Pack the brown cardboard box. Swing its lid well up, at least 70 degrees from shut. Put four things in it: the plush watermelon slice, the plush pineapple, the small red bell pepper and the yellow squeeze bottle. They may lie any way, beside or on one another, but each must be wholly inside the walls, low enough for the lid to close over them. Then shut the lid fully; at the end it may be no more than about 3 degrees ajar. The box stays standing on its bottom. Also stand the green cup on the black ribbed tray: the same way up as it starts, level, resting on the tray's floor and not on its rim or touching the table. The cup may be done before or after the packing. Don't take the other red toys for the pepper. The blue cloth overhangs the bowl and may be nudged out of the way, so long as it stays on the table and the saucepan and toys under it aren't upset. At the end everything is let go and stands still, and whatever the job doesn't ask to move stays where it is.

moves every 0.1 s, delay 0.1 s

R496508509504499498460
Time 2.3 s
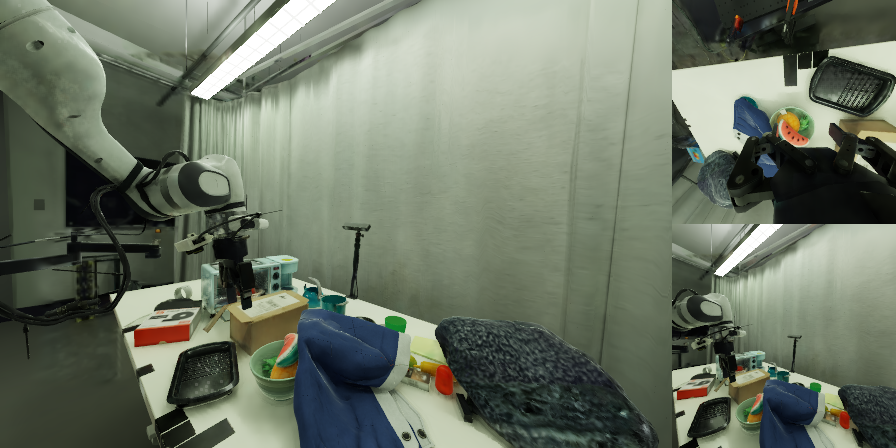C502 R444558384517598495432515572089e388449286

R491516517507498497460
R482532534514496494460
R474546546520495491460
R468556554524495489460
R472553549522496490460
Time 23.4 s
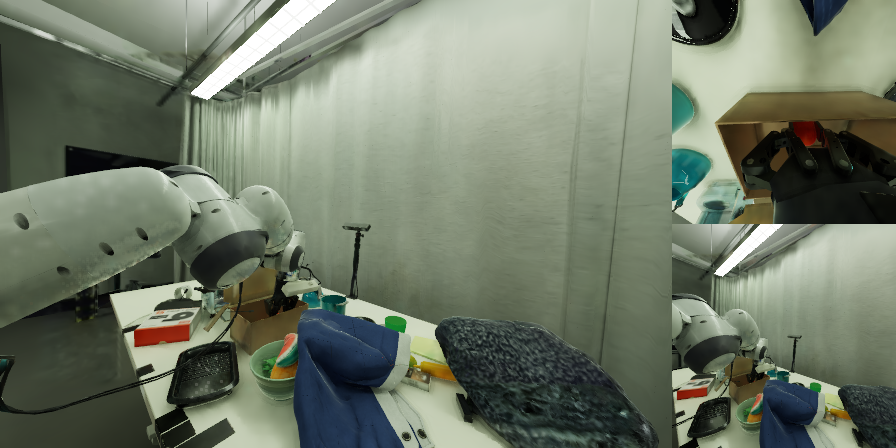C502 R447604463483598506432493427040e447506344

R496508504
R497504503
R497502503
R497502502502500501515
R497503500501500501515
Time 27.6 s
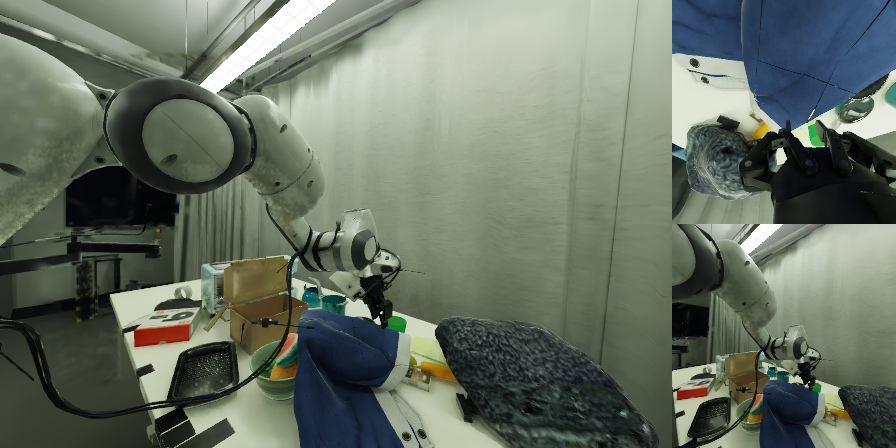C502 R536581420528594521464490593048e451481319

R573516483504541494500
R573529488503537494500
R560544499502526496500
R549554508500516498500
R534549515499508499500
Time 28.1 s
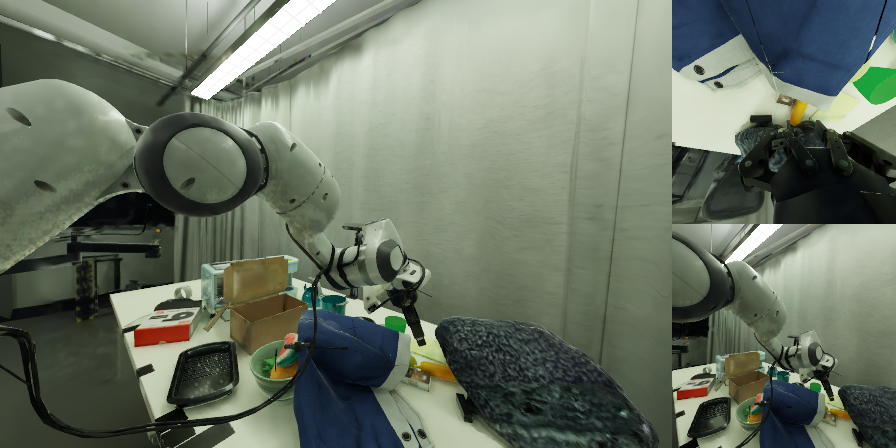C502 R561587409540591510510485598048e454489325

R525540517498504499500
R515524517
R509512515
R504504512
R502502510
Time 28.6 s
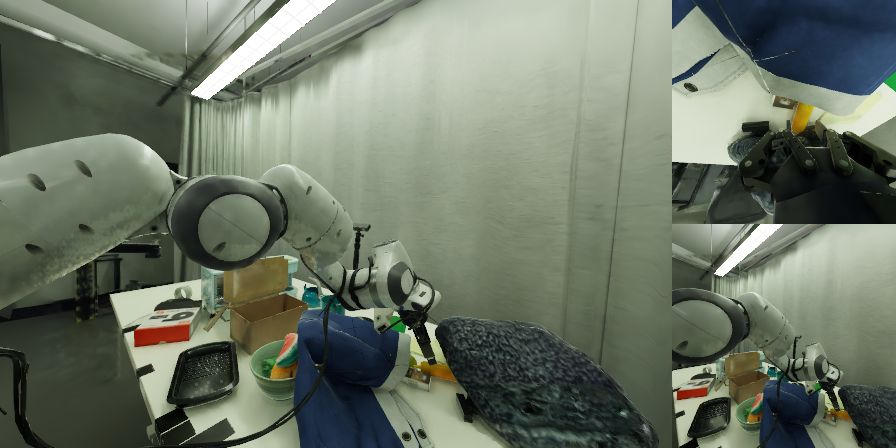C502 R568599410542591509514484598048e459502329

R501502508
R500504507
R500504508
R502501507
R504497504
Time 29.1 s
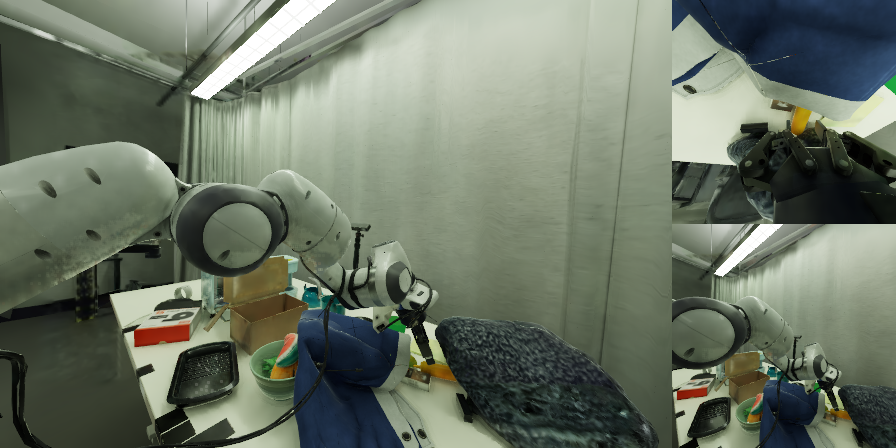C502 R568600412541591506515487598048e459505330

R504496501
R503496499
R501498499
hold
R498501499
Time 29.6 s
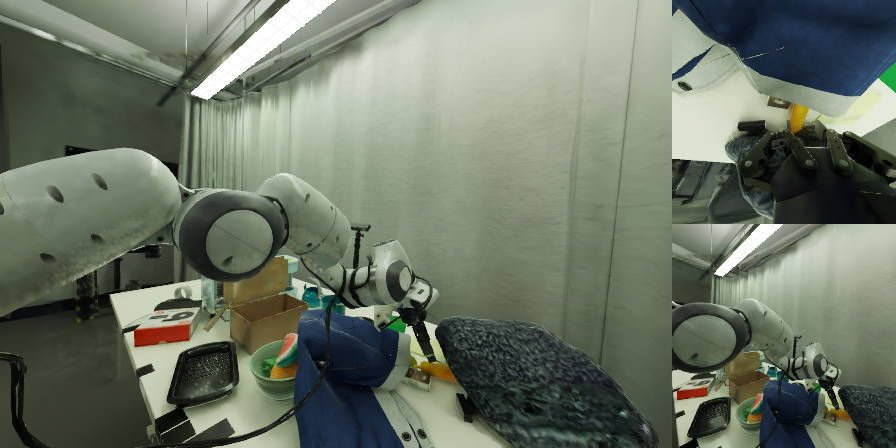C502 R569599413542590506515487598048e459507331

R498501499
R498501499
R498501499
R498501499
R498501499
R498500499
R498500499
R503512500501500500500
R509523501502500500500
R513531503
R518534506503500499500
R521530509503500498500
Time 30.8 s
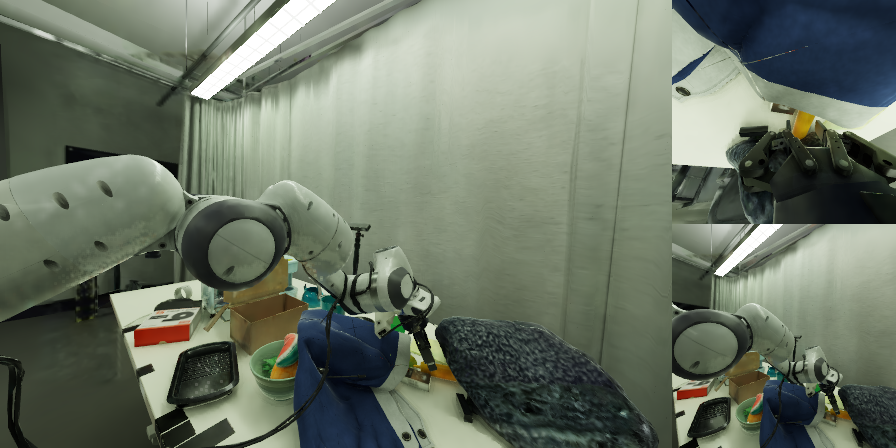C502 R569605411541591505516488598048e460510331

R521525511503499498500
R515521508
R511515506
R509506506
R507498506
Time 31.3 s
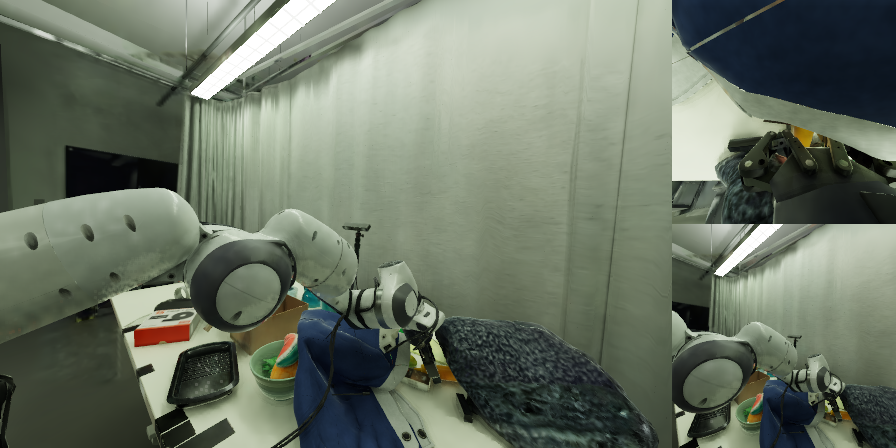C502 R573613413542591506517485598049e461521332

R505499505
R504498504
R502498504501499499460
R500498503500499500460
R499499503500500500460
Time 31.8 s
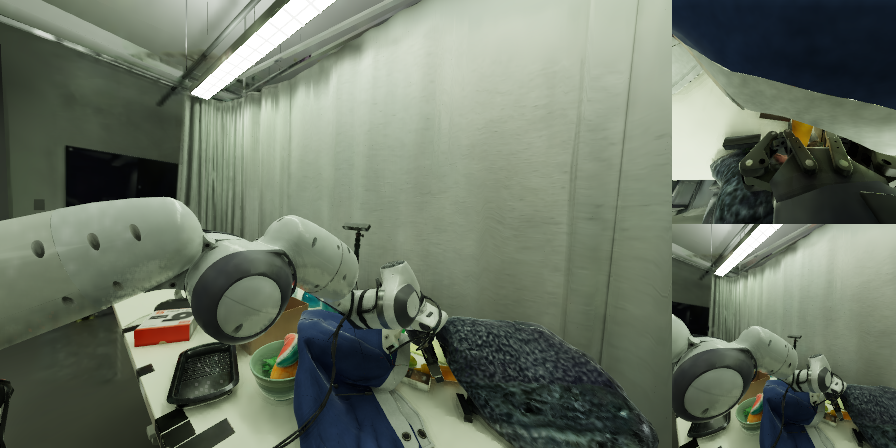C502 R575613413542590507515485598041e462524333

R499499502500500500465
R499500501500500500465
R499500499500500500465
hold
hold
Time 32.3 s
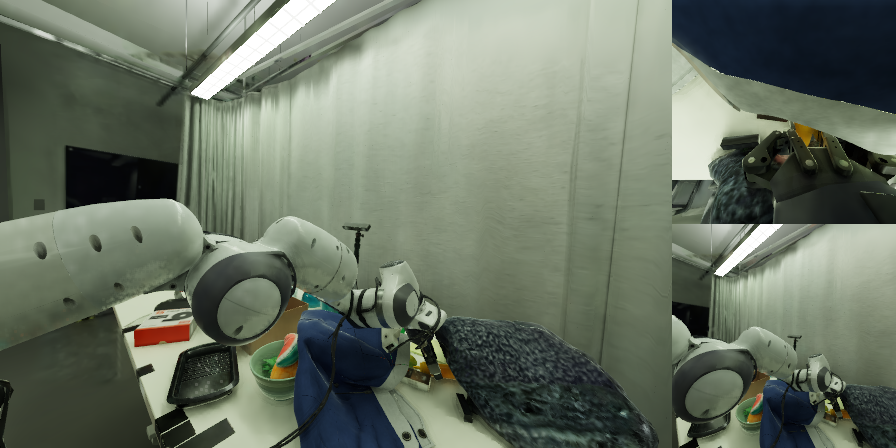C502 R575613414542590508515485598035e461525333

hold
hold
hold
hold
hold
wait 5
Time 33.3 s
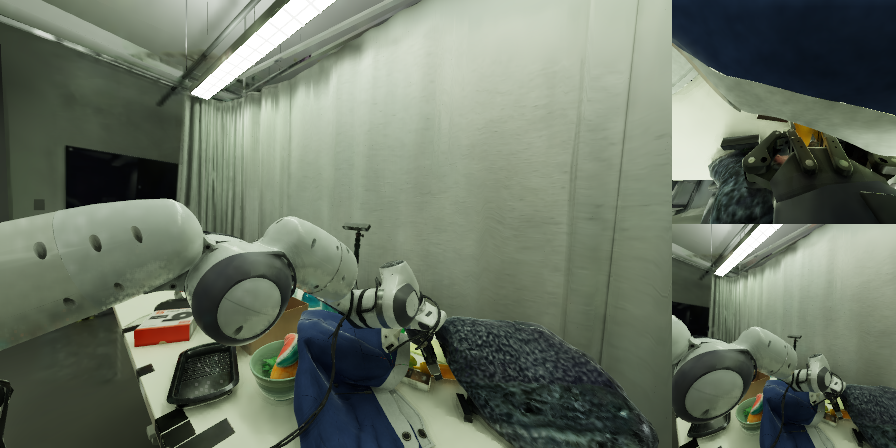C502 R575613414542590507515485598035e461525333

hold
hold
hold
hold
hold
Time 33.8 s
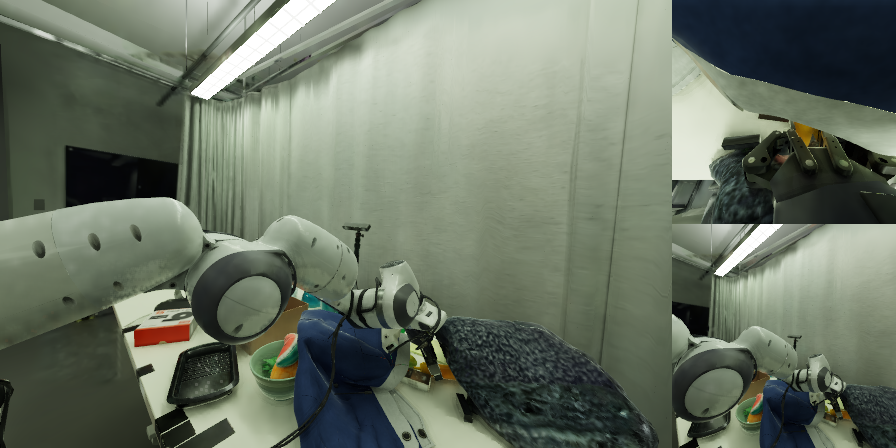C502 R575613414542590507515485598035e462524333

hold
hold
hold
hold
hold
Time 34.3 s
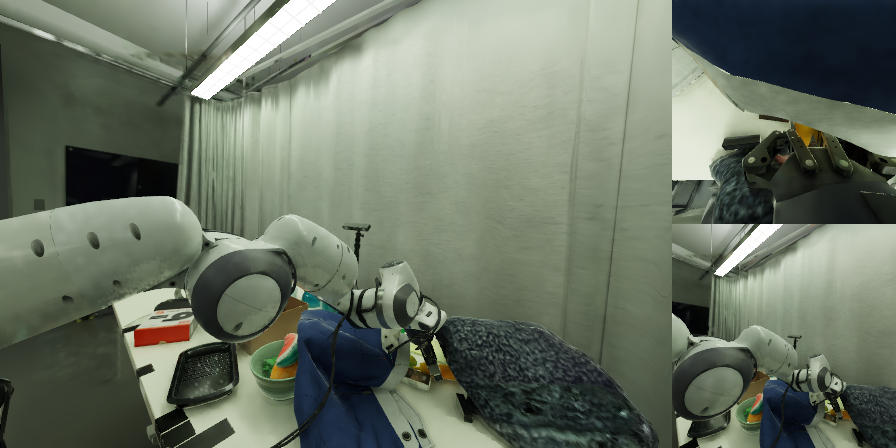C502 R575613414542590508515485598035e462524333

hold
hold
hold
hold
hold
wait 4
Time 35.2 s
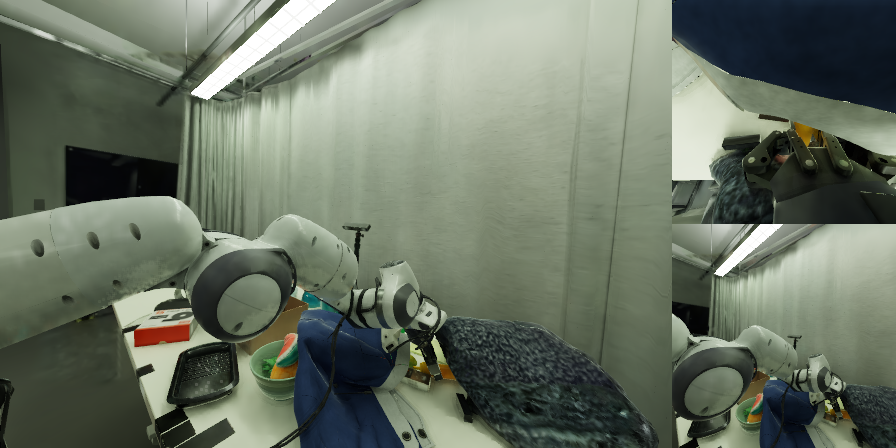C502 R575613414542590508515485598035e462523333

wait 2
R499497501503500503490
R498493502506500505490
R496490503508500508490
R494488503510499511490
R492488504511498512490
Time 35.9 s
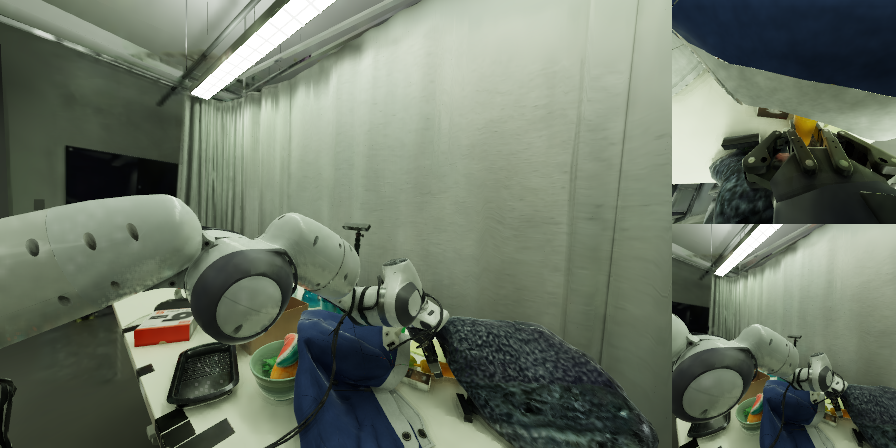C502 R575611414540591511517481597035e462523331

R490489504512497513490
R488490509513497512490
R488491514514497510490
R488492520516497508490
R489492524517497506490
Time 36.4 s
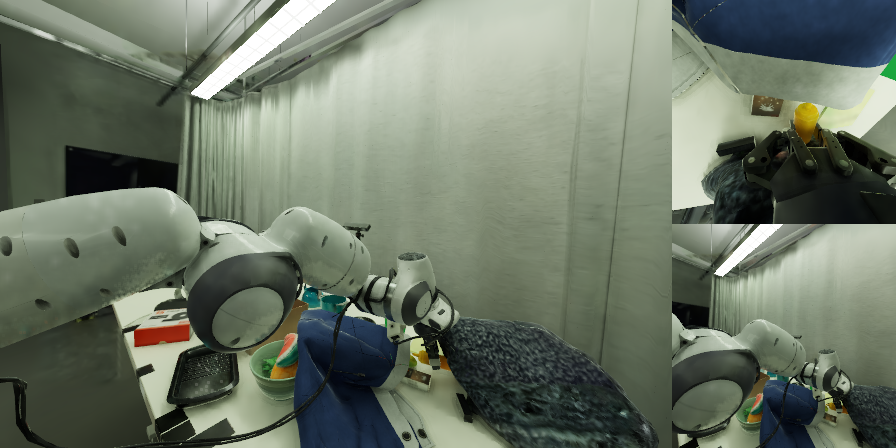C502 R574606418530592525520468593035e465521327

R491491524518497506490
R494489523519497505490
R498485522520496506490
R501482521521496506490
R503480521521496506490
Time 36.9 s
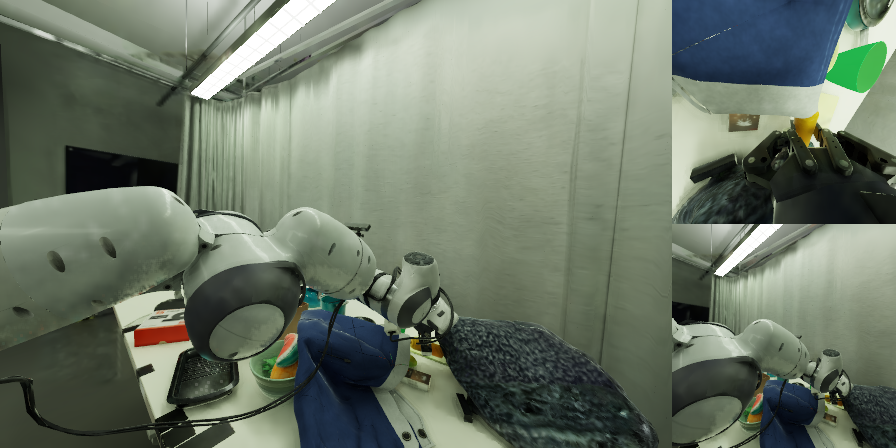C502 R570601427524586545520451585035e467520324

R506478521522497505490
R501468519515502507490
R497458517509506510490
R483453515501501510490
R467450514495495510490
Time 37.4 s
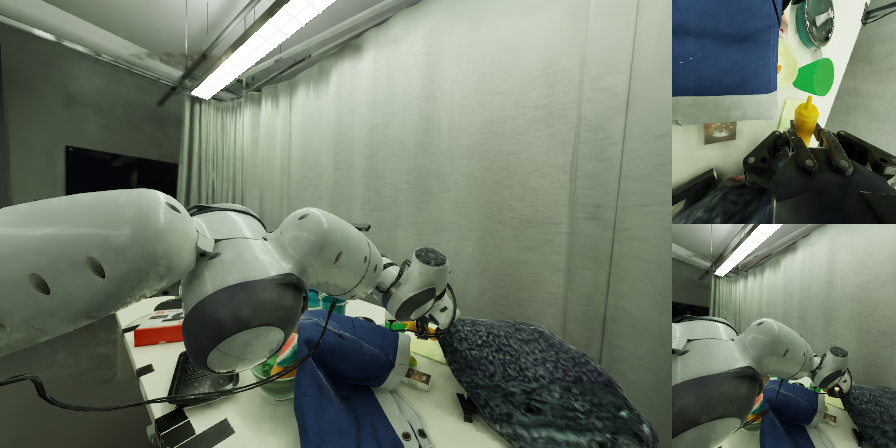C502 R568590435517579559525438575035e468519322

R453460512492482506490
R444473508491472503490
R438487504491463499490
R435496500491458497490
R434498499492455496490
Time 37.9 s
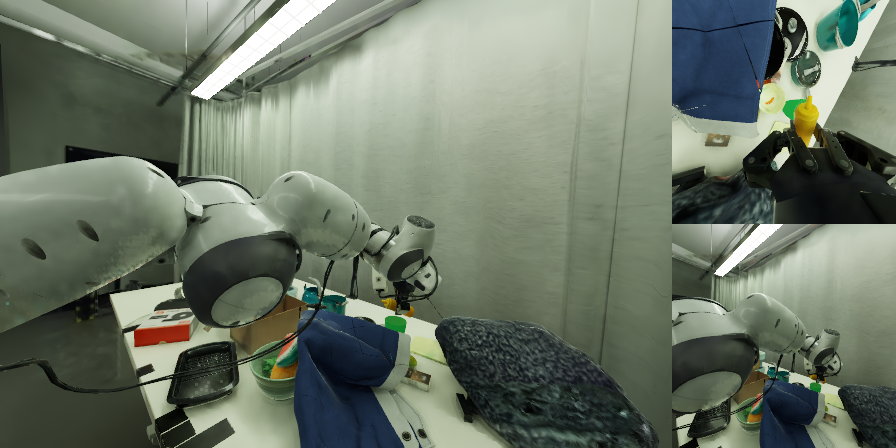C502 R549578442499585553504447585035e465509324

R434497498493453495490
R435495498495452494490
R436495499496452494490
R437495499497453494490
R438495500498453493490
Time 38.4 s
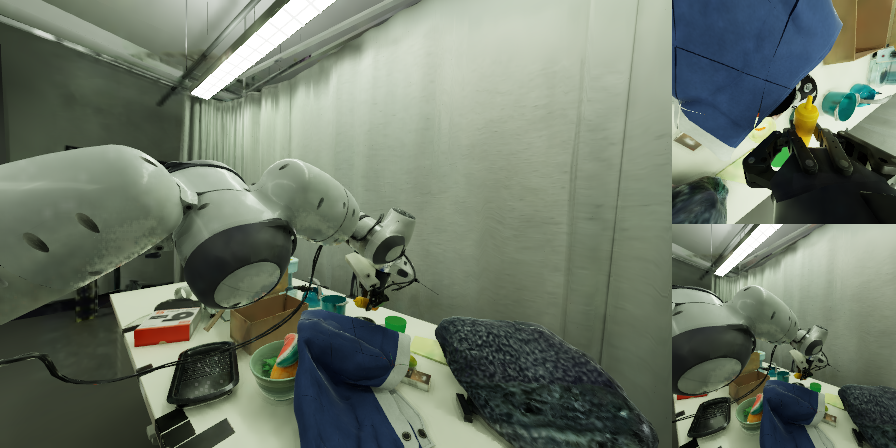C502 R525577444478589541458454578035e462505325

R439496500500452493490
R439496500501452494490
R440496499502452495490
R441496499503452495490
R440496500504452495490
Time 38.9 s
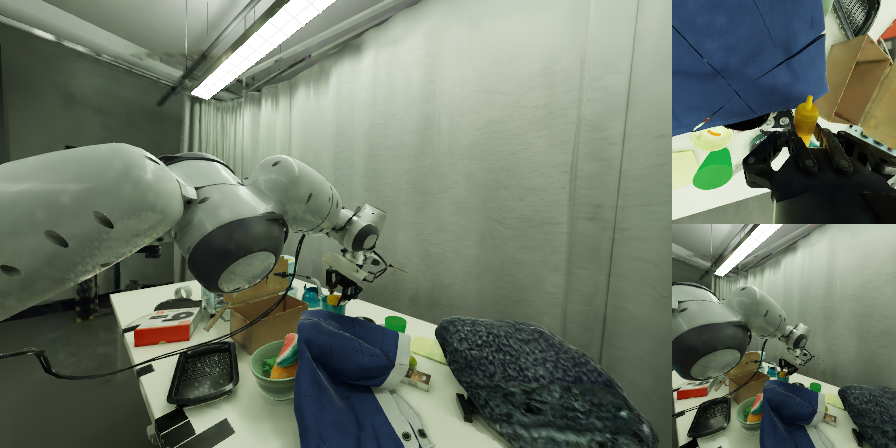C502 R499576447466591523418459540035e458503330

R439497501504452496490
R435498501504452497490
R433500502504452498490
R428502503505452499490
R425503505505452500490
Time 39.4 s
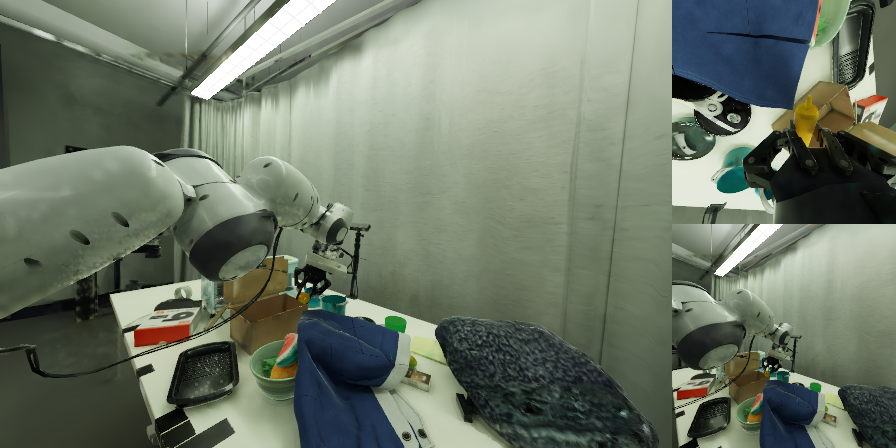C502 R468576450461592503410462479035e451501337

R423505505505454502490
R422507506505456503490
R432508507505462504490
R441509507504467505490
R461508506503476505490
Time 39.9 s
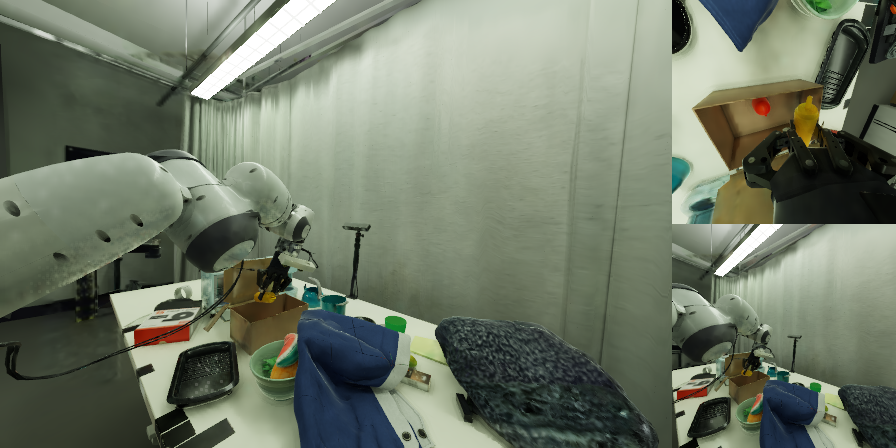C502 R435579453463592486435464433035e442500345

R476506505503482505490
R493503505502489505490
R503500504502494505490
R509499504502497504490
R509499505502498504490
